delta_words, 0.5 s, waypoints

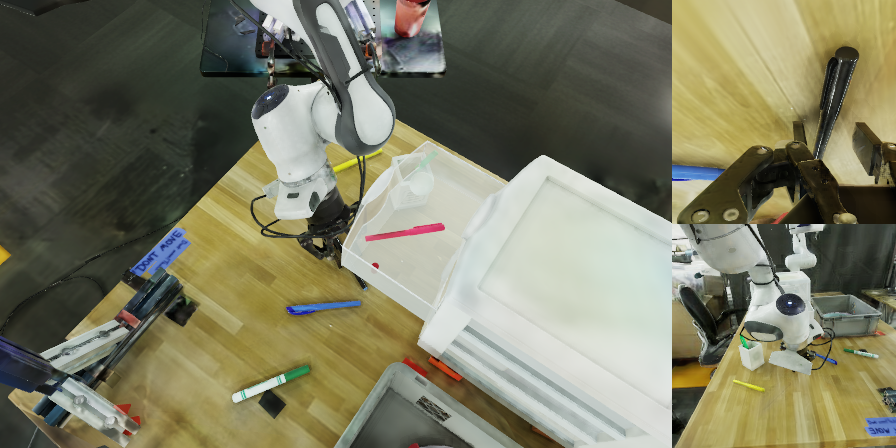R 28 887 388, 36 86 -37, 86 -14 50, 35. Camera 906, 1 89 46, 100 -1 0

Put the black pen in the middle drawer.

R down 1 tipaway 0 close 35
